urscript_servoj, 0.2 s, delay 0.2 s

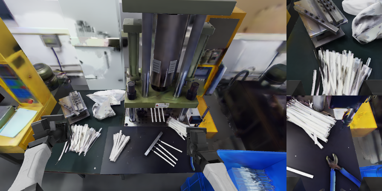R joints 4 56 40 -35 18 4, 241 -313 170, 61 -26 -75, -18 -97 19, 27. L joints 26 75 50 -19 15 14, 322 400 184, 74 7 -67, 9 -100 -1, 28. Camera -47 -7 909, 69 -4 -72, -2 -100 3
servoj([0.0654, 0.9840, 0.6917, -0.6106, 0.3071, 0.0672]) # right
rq_move(161) # right
servoj([0.4478, 1.3036, 0.8699, -0.3350, 0.2615, 0.2530]) # left
rq_move(159) # left

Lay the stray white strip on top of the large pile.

servoj([-0.0774, 1.0007, 0.8307, -0.7430, 0.0715, -0.0569]) # right
servoj([0.5956, 1.4535, 0.7988, -0.2121, 0.3540, 0.3787]) # left
rq_move(160) # left
